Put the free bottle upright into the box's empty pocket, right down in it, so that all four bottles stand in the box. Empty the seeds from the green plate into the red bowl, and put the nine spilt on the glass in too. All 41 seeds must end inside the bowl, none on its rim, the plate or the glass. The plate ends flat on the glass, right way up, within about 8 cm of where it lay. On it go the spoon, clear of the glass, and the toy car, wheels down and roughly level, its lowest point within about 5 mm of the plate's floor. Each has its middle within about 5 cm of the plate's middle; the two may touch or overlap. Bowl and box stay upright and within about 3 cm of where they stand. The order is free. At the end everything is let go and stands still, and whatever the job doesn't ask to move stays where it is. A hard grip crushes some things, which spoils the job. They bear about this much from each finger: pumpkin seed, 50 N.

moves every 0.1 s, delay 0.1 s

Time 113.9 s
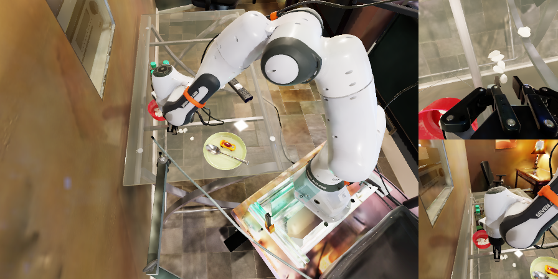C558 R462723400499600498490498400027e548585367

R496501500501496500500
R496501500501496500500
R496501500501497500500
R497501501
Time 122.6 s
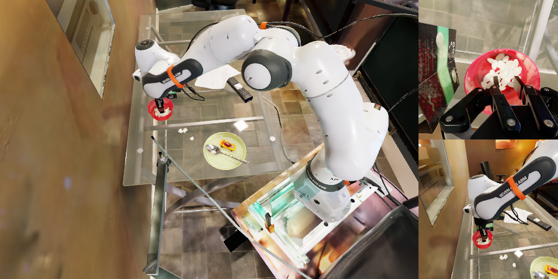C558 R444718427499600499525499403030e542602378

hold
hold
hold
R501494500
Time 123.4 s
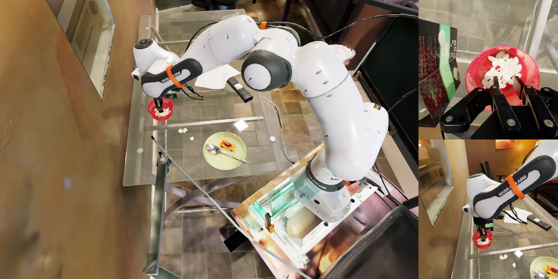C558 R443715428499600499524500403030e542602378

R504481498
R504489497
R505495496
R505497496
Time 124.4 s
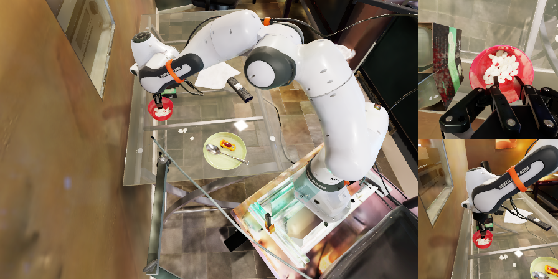C558 R444710427500600500524500403030e543599377

hold
hold
hold
R498501501
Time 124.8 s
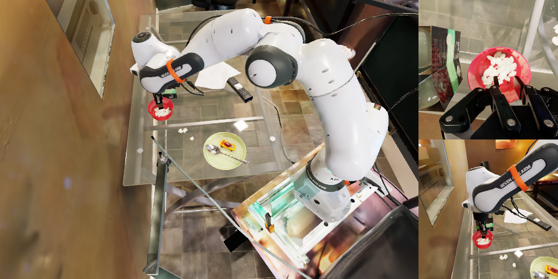C558 R445710427500600500524499403030e544598377

R498501501
R498501502
R499501502
R499501502
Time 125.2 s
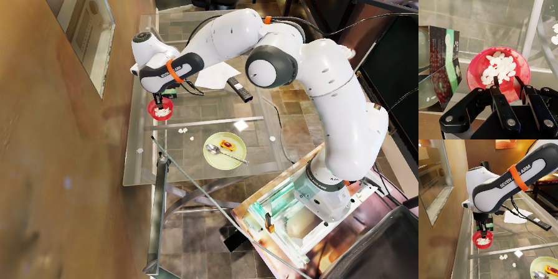C558 R445710427499600499523499403030e544598377

R499501502
R498501502
R498501501
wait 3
R504501496500498500500
R508501492500496500500
R519501482500490500500
R529498473500485499500
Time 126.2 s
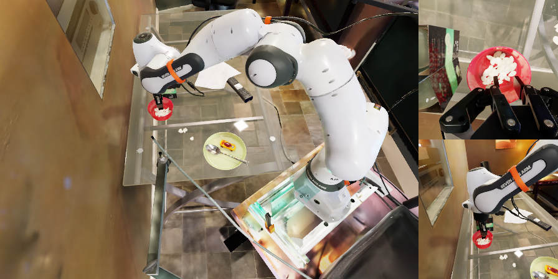C558 R445711426499600499525500403030e544597376

R530495472500486499500
R535493468500485499500
R539492467500483500500
R542494466501481500500
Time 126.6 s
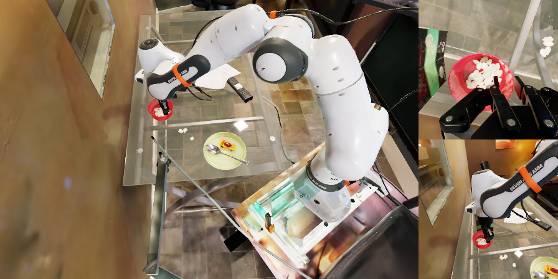C558 R452712418499600498539498408030e548590374

R544498465501480499500
R545502464502480499500
R543504466502480499500
R542506466502480500500
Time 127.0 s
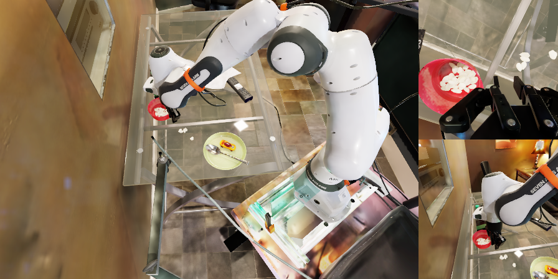C558 R463714408500600497555498416030e554583371

R540507468502480500500
R537507471502480500500
R529503479503484500500
R523503483503487500500
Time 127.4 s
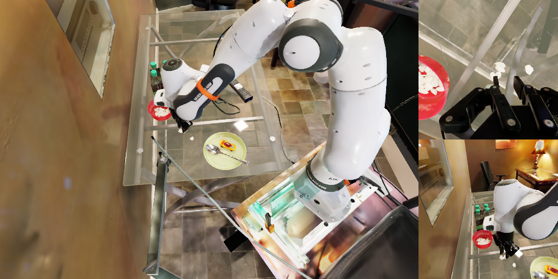C558 R473719399500600497568498426030e558578369

R518503487502490500500
R515504489502491500500
R512504491502492501500
R509502493502493501500
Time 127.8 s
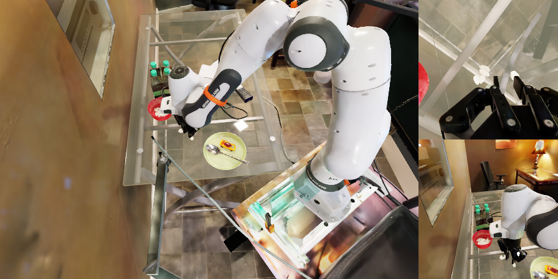C558 R478722395500600497572498431030e559577368

R508501494502494501500
R506499495502494500500
R506499496502494500500
R505498496502494500500
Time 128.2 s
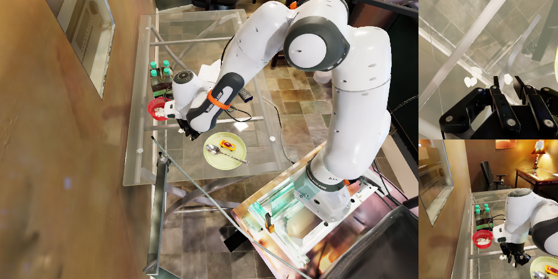C558 R480724393500600497574498433030e559577368

R504498496502495501500
R502496498502495501500
R501495499502496500500
R500493501502496500500
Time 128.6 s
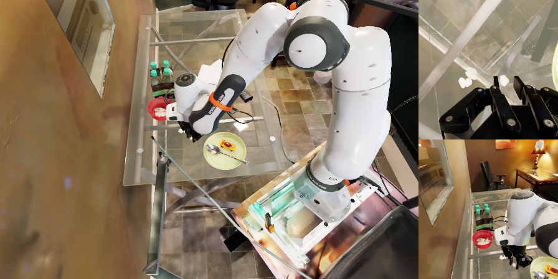C558 R481725392500600497575498434030e559577368

R499493501502496500500
R499493501502496500500
R499493501502497500500
R500494500
R501496500
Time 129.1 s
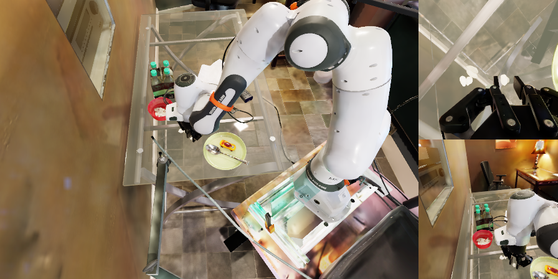C558 R481724392500600499577500437030e559576368

R502498500
hold
hold
hold
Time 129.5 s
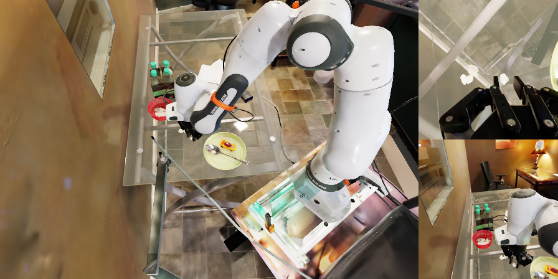C558 R481724392500600499578500437030e560576368

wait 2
R499502499
R499505499
R499506500
R499508500
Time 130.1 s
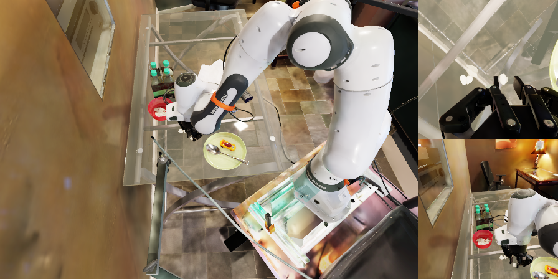C558 R481724392500600499577500437030e560576368

R499509500
R498510500
R498511500
R497512501
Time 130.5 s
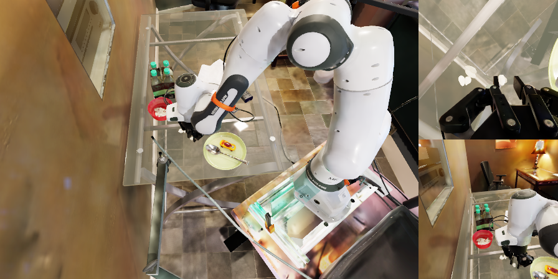C558 R482724392500600499577499437030e560576368

R496511501
R496510502
R495508502
R495507503
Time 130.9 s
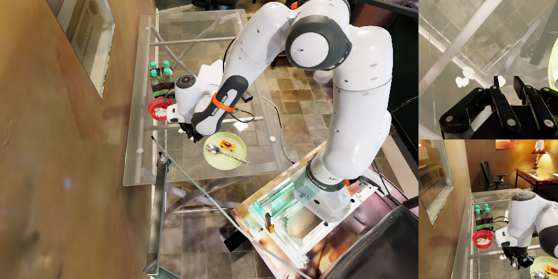C558 R482725391501600499577499437030e560576368

R494507503
R494507503
R494507503
R494506503
R494504502
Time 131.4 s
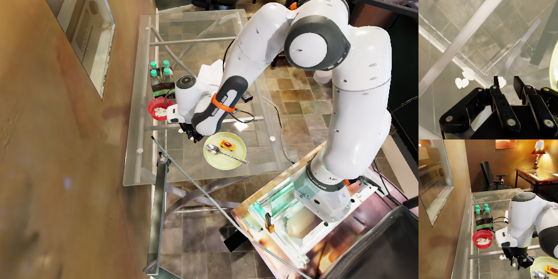C558 R482726392500600499577499437030e559577369

R496504501
R498504500
R499504499
R500504499
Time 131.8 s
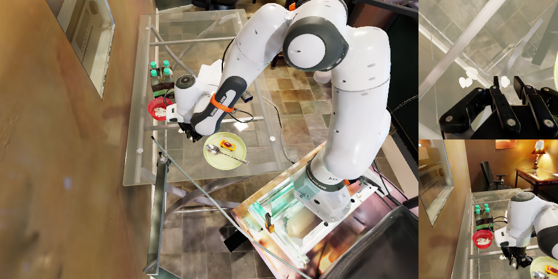C558 R481726392500600500577500437030e559577369

R500504499
R500504499
R500504499
R500504499
R500504499
R500504499
R500504499
R500504499499500500477
R500504499499500500477
R500504499499500500480
R501505499499500500489
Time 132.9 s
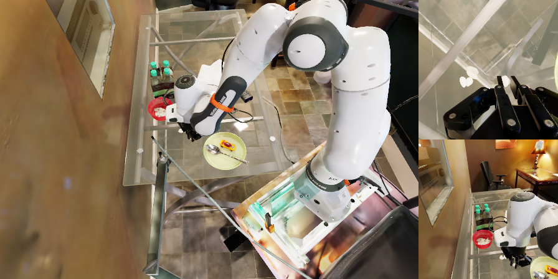C558 R481726392500600500577500437014e559577369

R502502499
R502500499
R502500499
R502500499
R502500499
R502500499
R502500499
R502497499
R502494499
R502486499
R502478499
R502466498
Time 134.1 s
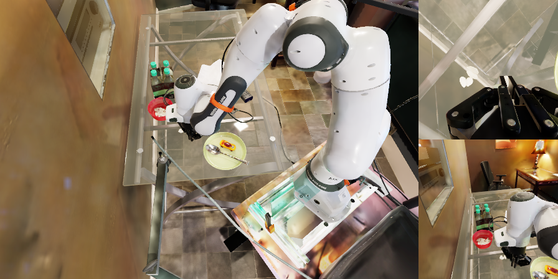C558 R481726392500600499577500436009e559577368

R502455498
R504458497
R506465497
R508475496
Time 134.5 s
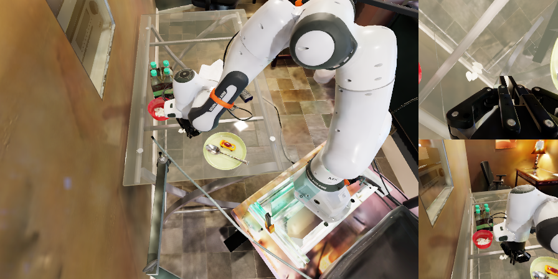C558 R479719393498600499577501436009e562574367

R509483495
R510486495
R510487495
R508487496
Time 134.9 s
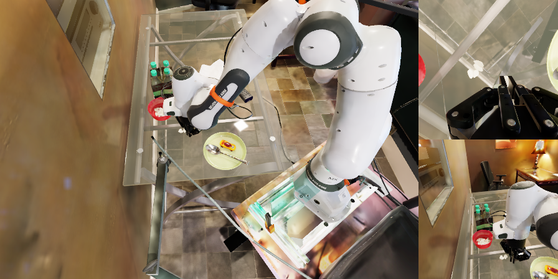C558 R480717392499600499577500436009e563573366

R507489497
R504493498
R502497499
hold
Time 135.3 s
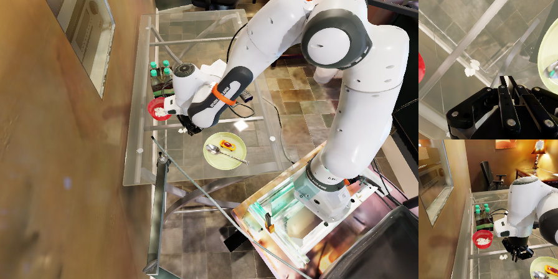C558 R481714392500600499577499437009e565571364

R499503500
R498503501
R498503501
R497502501
R497502501
R497502501
R497502501
R497502501
R493501505500502500500
R488500510500504500500
R478497520500510500500
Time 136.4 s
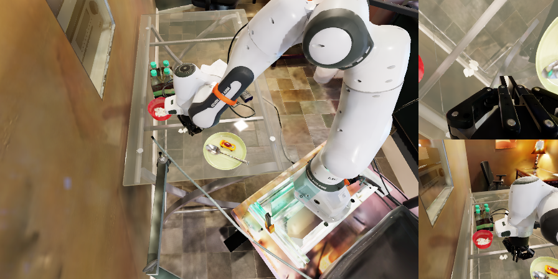C558 R481714392500600499577499436009e565571365

R471495529500515500500
R470495530500515499500
R468495532500516499500
R465496532500518498500
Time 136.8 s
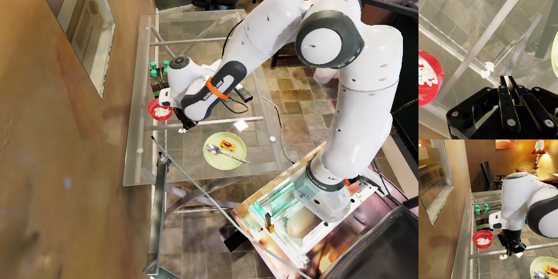C558 R474711400498600498569500427009e562574367

R463496533500519498500
R470498525501515498500
R469500525501515498500
R467501527501516498500
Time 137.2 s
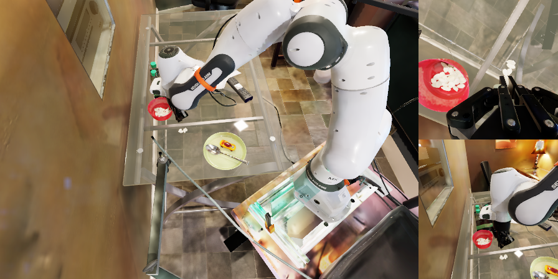C558 R466709407498600498558500419009e559578370

R464500532500518498500
R470501527500514498500
R469504529501514498500
R467506530501516498500
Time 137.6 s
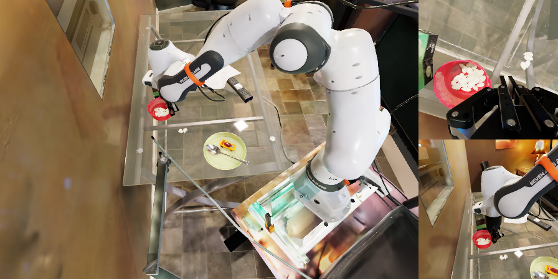C558 R458709416498600498545499411009e553585374

R464507532501517498500
R465515530501517498500
R469522527501516498500
R478521518501512498500
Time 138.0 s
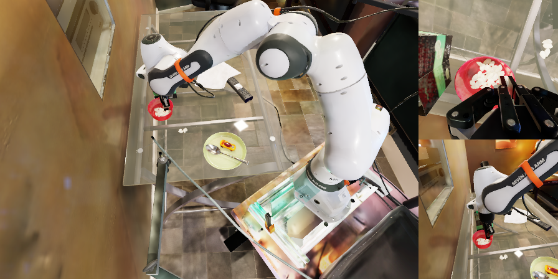C558 R450710423498600498533498406009e548592376

R484522512502510498500
R489521509502508498500
R492514506502507498500
R494508505502505498500
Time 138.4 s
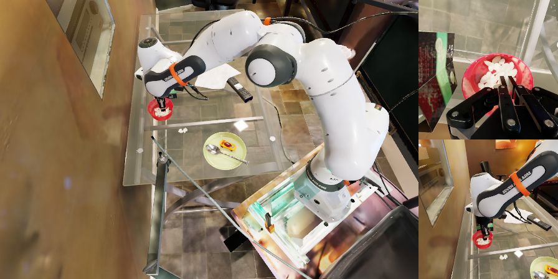C558 R446716426498600497525498403009e544599378

R495503504502504498526
R497500503502503498526
R498500503502503498524
R499500502502502498515
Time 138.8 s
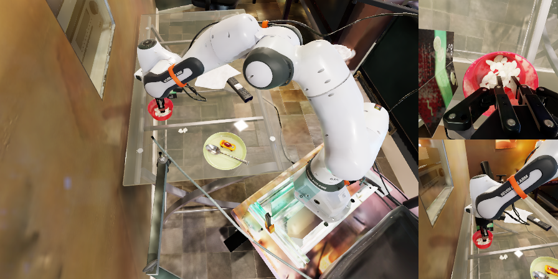C558 R445718427498600498524498403024e543601378

R499501501502502498506
hold
hold
hold
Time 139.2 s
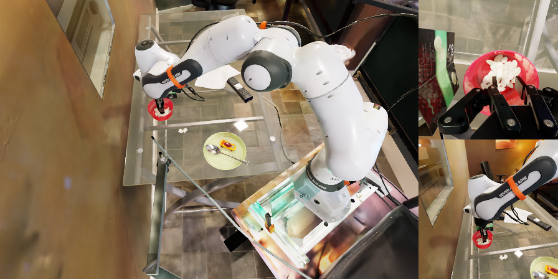C558 R445718427500600499522499402035e542602377

R501500502
R501500502
hold
hold
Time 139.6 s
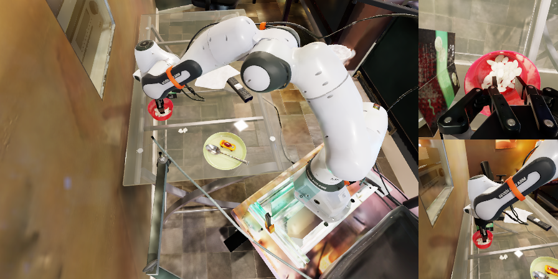C558 R445718427500600500521500402035e542602377

R501494500
R501489500
R501480500
R501471499
R502474498
R503480497
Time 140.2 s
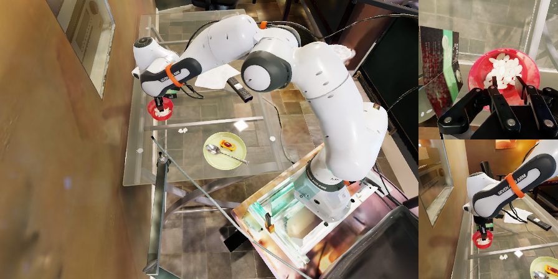C558 R444714428500600500521500402035e542602377

R504488495
R504494495
R504497494
R504498495
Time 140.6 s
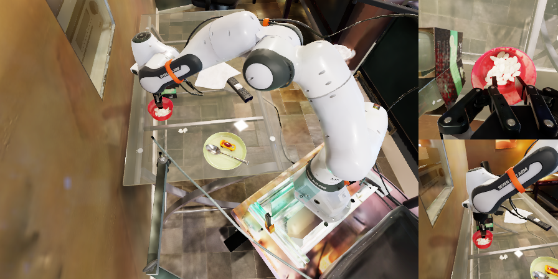C558 R444711428500600500521500402035e543600376

R504499496
R503499498
R502499499
hold
